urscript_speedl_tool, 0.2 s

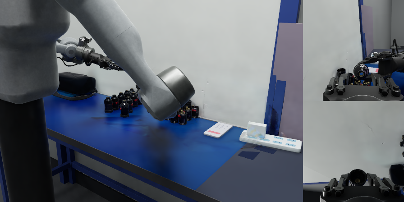R -65 269 1248, -35 -20 91, -19 97 14, 40. L -107 255 1265, 94 23 -26, -28 8 -96, 51. Camera 475, 0 31 95, 100 0 0

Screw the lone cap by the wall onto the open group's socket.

speedl(in_tool([0.000, 0.000, 0.000, 0.00, 0.00, 0.00]), a=5) # right
rq_move(175) # right
speedl(in_tool([-0.003, 0.003, 0.023, 0.00, 0.00, 0.00]), a=5) # left
rq_move(106) # left
